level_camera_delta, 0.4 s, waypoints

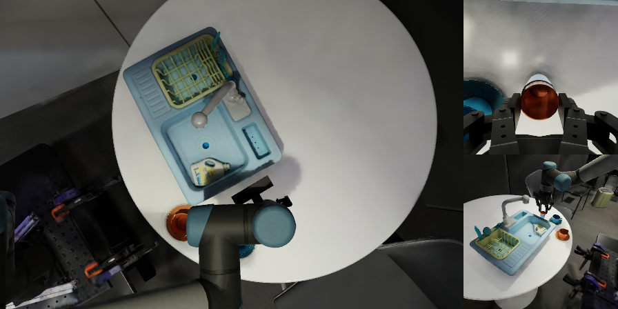R 74 914 -79, 1 100 0, 86 -1 51, 38. Camera 995, -1 100 7, 100 1 0

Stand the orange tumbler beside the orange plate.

R498469500500500501463
